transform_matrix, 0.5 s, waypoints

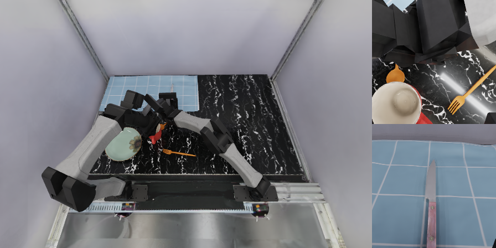R 494 114 15, 90 0 -44, 1 -100 1, 44. L 244 181 175, 32 -42 -85, -76 -65 4, 35. Camera -116 9 853, 51 1 -86, 0 -100 -1
right matrix: 0.441 0.010 0.898 0.494 0.015 -1.000 0.004 0.114 0.898 0.011 -0.441 0.015; gripper: 0.044
left matrix: 0.571 -0.756 0.320 0.244 -0.628 -0.653 -0.424 0.181 0.529 0.041 -0.847 0.175; gripper: 0.035

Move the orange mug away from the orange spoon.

right matrix: 0.428 0.106 0.898 0.484 -0.012 -0.992 0.123 0.104 0.904 -0.064 -0.423 0.085
left matrix: 0.678 -0.663 0.318 0.258 -0.598 -0.749 -0.285 0.193 0.427 0.003 -0.904 0.177
